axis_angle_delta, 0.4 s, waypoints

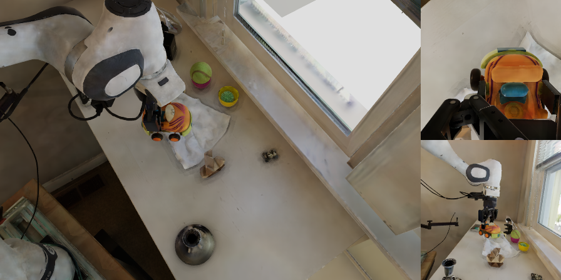R 458 -24 118, -1 1 -100, 79 61 0, 65. Camera 234 -392 812, 33 30 -90, 65 -76 -1

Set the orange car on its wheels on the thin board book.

position: -0.9 17.7 0.0; rotation: -0.03 -0.04 1.00 20.2; gripper: 4.9
